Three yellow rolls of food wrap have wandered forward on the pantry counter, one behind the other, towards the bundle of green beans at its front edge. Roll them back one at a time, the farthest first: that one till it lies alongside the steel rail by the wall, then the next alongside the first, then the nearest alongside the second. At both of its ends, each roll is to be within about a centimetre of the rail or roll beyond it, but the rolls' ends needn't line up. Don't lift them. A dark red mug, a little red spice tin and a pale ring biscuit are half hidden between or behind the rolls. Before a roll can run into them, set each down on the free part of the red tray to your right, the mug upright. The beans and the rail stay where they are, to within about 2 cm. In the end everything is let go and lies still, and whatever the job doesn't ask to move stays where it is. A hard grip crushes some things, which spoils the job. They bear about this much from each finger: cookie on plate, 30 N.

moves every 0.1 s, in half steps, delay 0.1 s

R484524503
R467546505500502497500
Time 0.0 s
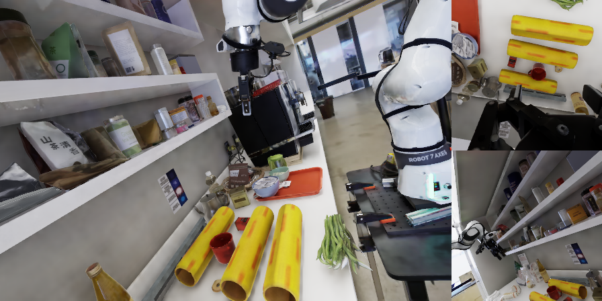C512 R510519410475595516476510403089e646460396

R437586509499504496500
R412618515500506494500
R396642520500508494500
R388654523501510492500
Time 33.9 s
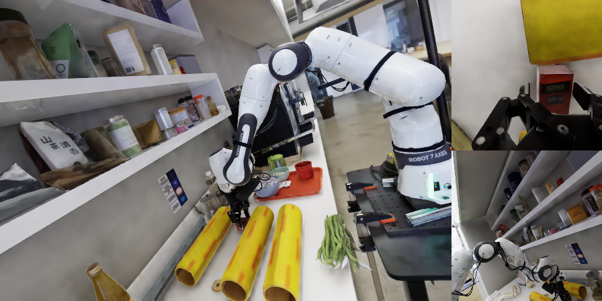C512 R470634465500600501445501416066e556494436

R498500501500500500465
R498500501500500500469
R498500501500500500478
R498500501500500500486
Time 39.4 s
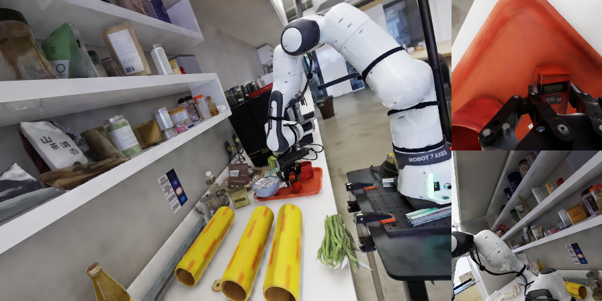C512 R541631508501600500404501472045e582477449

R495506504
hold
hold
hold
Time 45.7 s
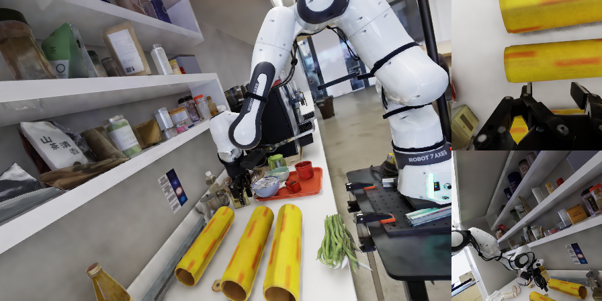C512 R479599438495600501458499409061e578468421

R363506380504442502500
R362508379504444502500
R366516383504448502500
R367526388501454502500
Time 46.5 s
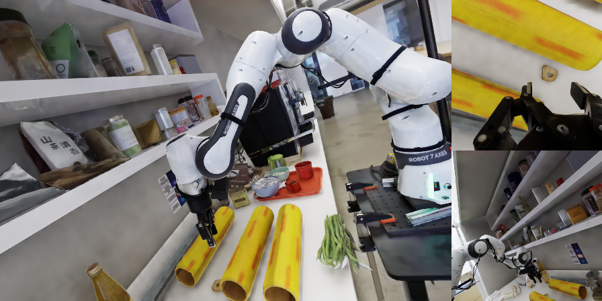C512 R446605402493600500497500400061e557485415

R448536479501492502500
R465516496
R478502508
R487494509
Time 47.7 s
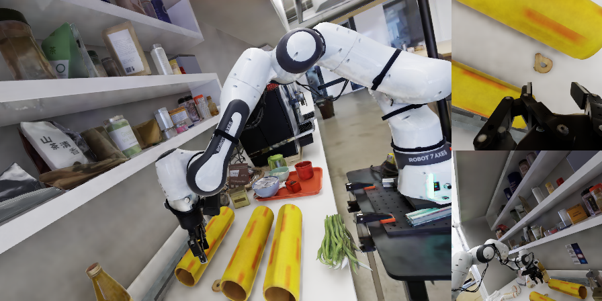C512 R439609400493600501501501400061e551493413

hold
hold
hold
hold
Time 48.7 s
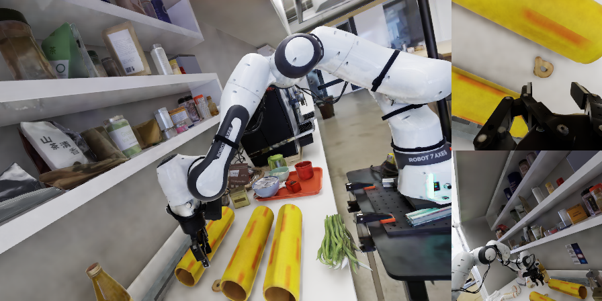C512 R440617400497600500501500400061e549498414

R489590502502500493500
R490582501
R492576499
R492562499
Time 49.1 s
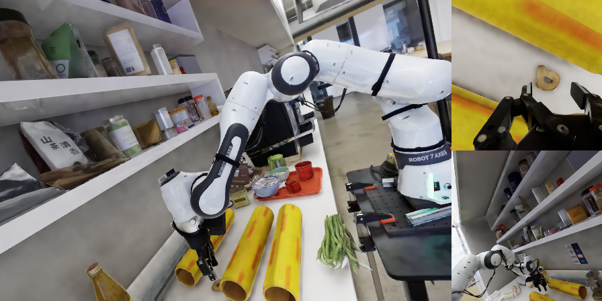C512 R441630400501600499501499400061e544507414

R492554499
R490544501
R489536502504500505500
R489524502505500506500
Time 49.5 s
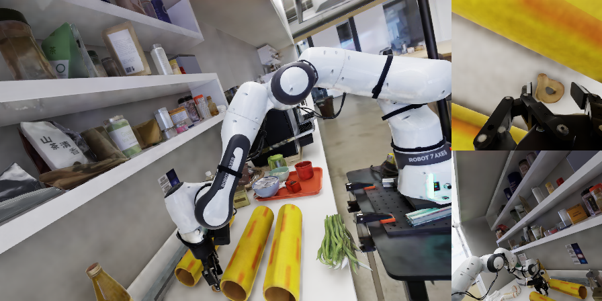C512 R442637399502600499501499400061e543512414

R486514502504500507500
R486506502504500507500
R487502503505500506500
R488500505504500505500
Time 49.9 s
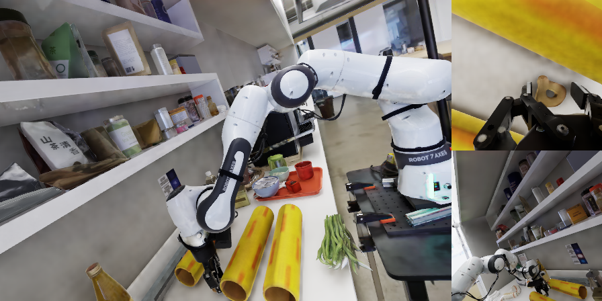C512 R441639399502600499501499400061e542513414

R490502503504500505500
R491502502
R494502500
hold
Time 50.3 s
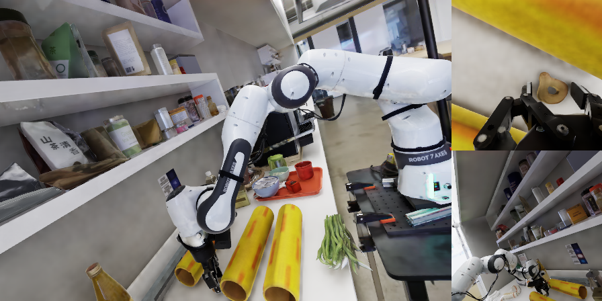C512 R440639400500600501502501400061e542513413

hold
hold
hold
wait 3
R502500499498502501485
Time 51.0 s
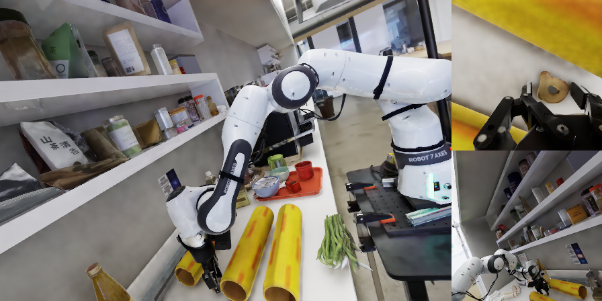C512 R440639400500600501501501400061e542513412

R502500499500502500485
R502500499500500500489
hold
hold
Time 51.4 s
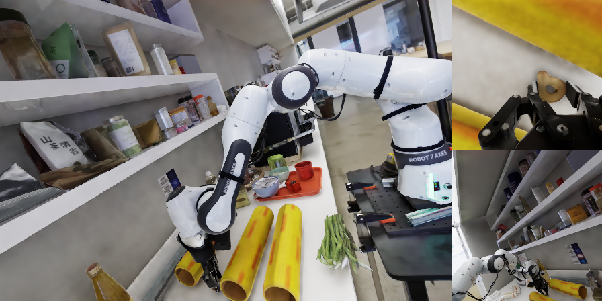C512 R439639400499600501501501400046e542513412

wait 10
R503500500500500500505
R503500500500500500505
hold
hold
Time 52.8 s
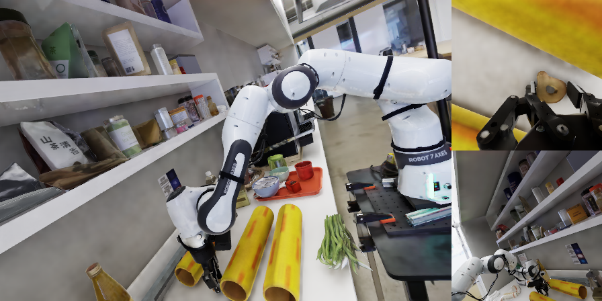C512 R440639399500600501501501400051e542513412

R501498502500500500494
R500498503500500500494
hold
hold
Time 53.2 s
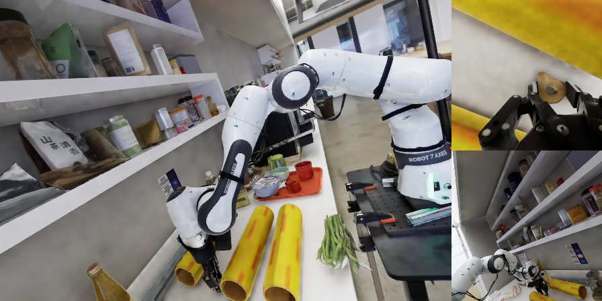C512 R440639399500600501501501400045e542513412

hold
hold
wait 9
R506476495
R512452492
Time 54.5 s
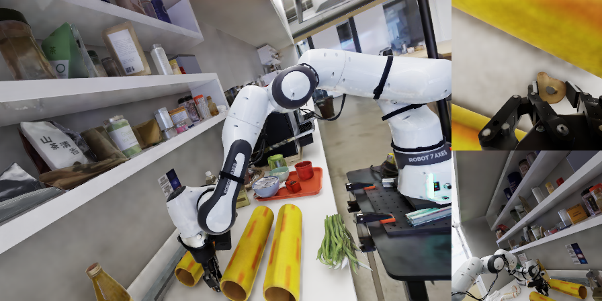C512 R440639400500600501501501400045e542512412

R513422494
R515400493
R518376493498500501500
R522362495498500504500
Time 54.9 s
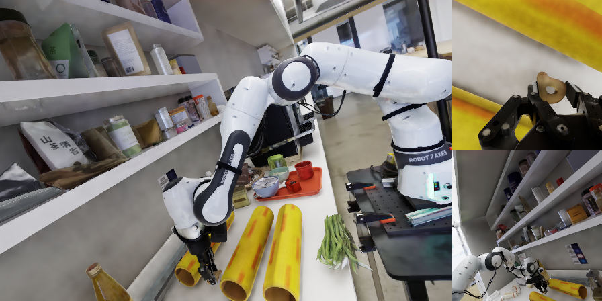C512 R438627400496600501501501400045e545505412

R527376495498500504500
R531396497498500504500
R533438495
R529472494
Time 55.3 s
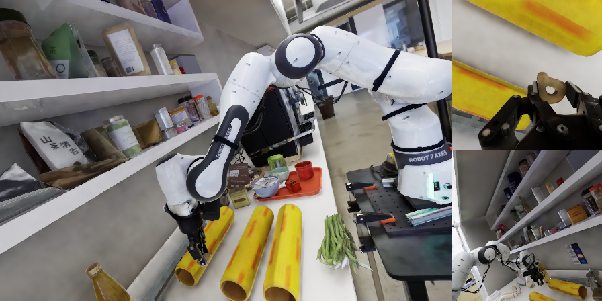C512 R438609400491600501500501400045e550495412

R522496492
R516506491
R511506491
R506502492
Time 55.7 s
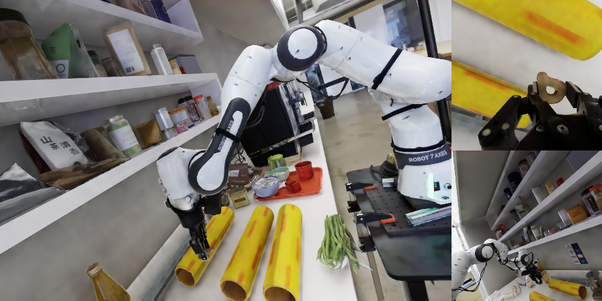C512 R441609400492600501501502400045e552492413

R502500493
R500498494
hold
hold
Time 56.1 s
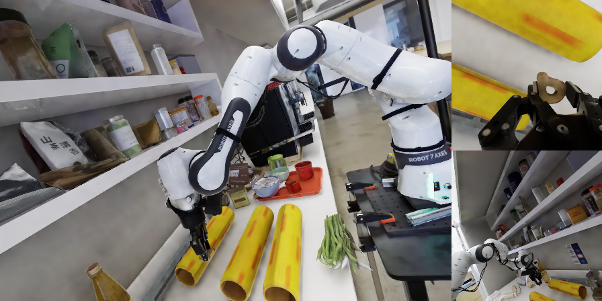C512 R441609399493600500501500400045e552492413

hold
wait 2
R522498523
R545496543
R583492579
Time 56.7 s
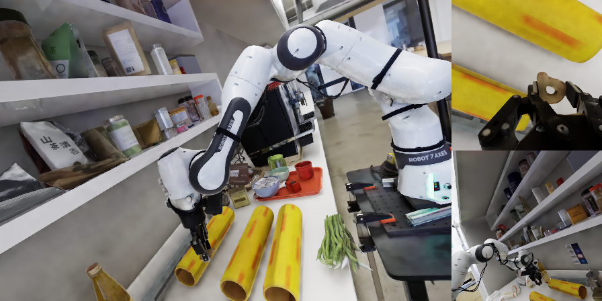C512 R443609400493600500500500400045e554490414

R613488604502500499500
R638484618
R651480624
R657478621
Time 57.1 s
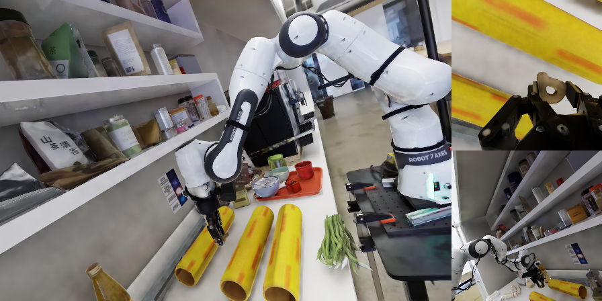C512 R458609418495600501498501400045e562481420

R658478617498498501500
R657480616
R653480614498498501500
R649484615
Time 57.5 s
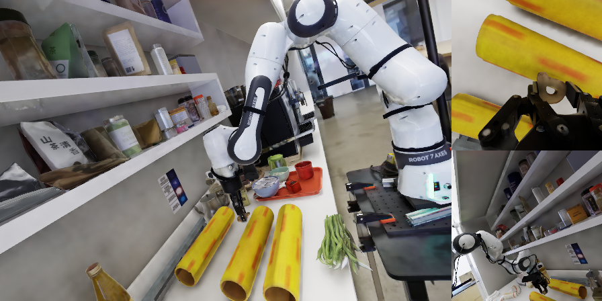C512 R481608437496600501497501400045e575471425

R644486616500498503500
R638488618
R635492621501498502500
R634494622
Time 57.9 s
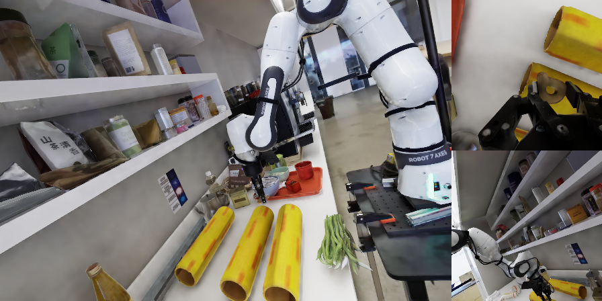C512 R504608456498600500496500400045e587465427

R629496623501498502500
R625498625
R624500626503498503500
R622502627
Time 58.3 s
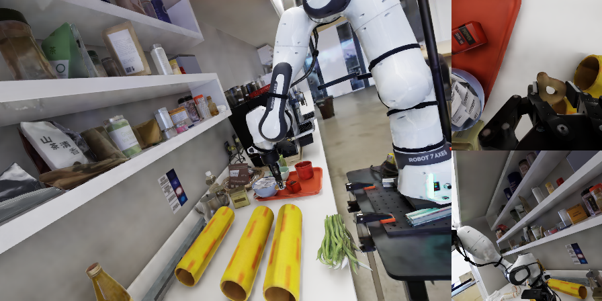C512 R526609474500600500495500400045e595462429

R622502630503498503500
R616508627
R610514625503498503500
R590534608
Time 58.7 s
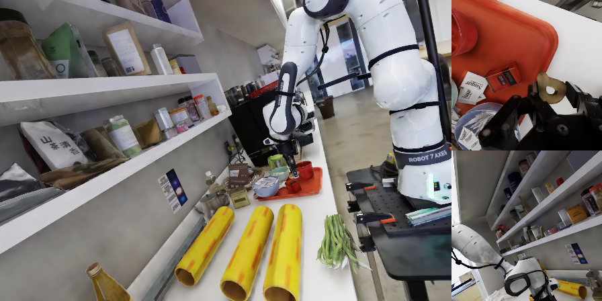C512 R547610492500600499494499400045e600462434

R572552596503498500500
R539576570
R513594549
R491600539501494502500
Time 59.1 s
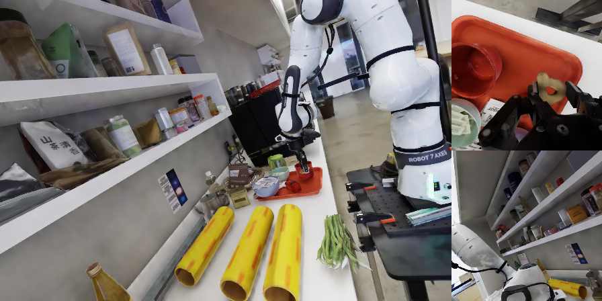C512 R559618501500600500492500400045e600465440

R482604534503494503500
R480588535504494502500
R479572534
R479554534
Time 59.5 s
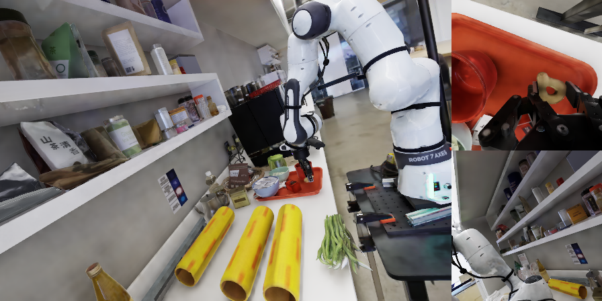C512 R559630501500600499493499400045e595470448

R477544535
R479538534
R480536533
R481530530
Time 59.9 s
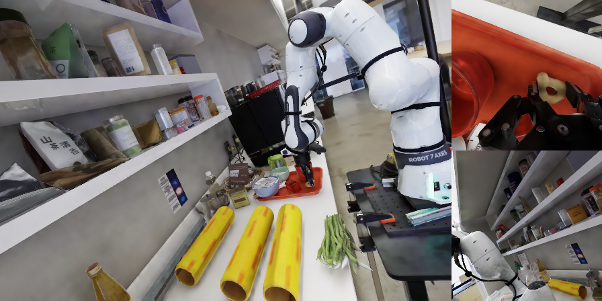C512 R559634501500600500493500400045e592474452

R484522527
R485516526
R484514524
R484512524504496502513
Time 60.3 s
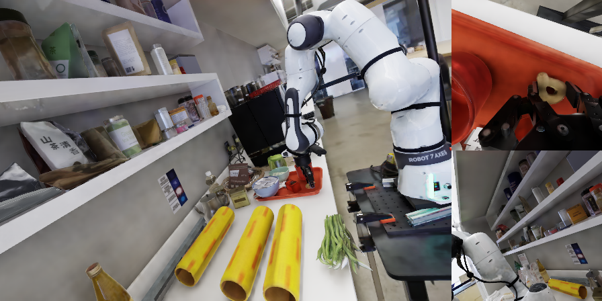C512 R559636501500600499493499400045e591475453

R484512524504496502513
R484512524504496502510
R484510524
R484510524
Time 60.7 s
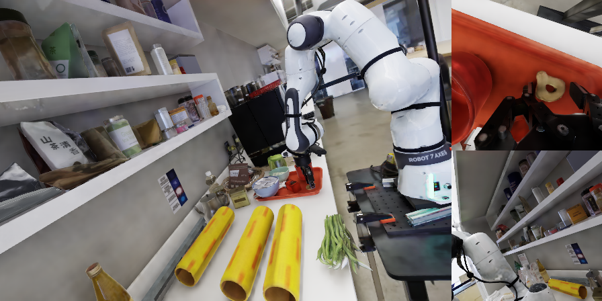C512 R559636502500600500493500400058e591475454

R487510522
R490510516
R495506510
R498504504
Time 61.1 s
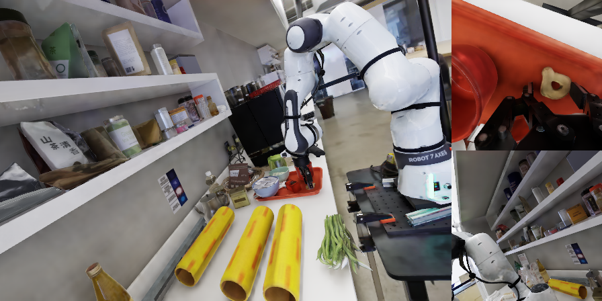C512 R557638504499600501495501400058e590477455

hold
hold
R502496499
R502496499
